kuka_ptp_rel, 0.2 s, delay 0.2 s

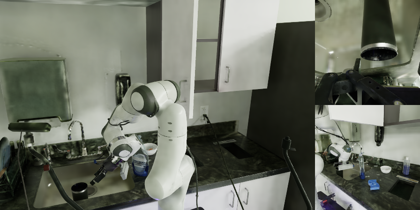R joints 27 -1 -3 -152 100 146 -133, 408 267 66, 22 70 -68, -92 38 9, 87. Camera -717 366 818, 88 -38 -29, -39 -92 0

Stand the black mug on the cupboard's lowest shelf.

PTP_REL {A1 0.18, A2 1.24, A3 -0.04, A4 0.66, A5 0.87, A6 -0.43, A7 -0.95}
GRIP(87.3)
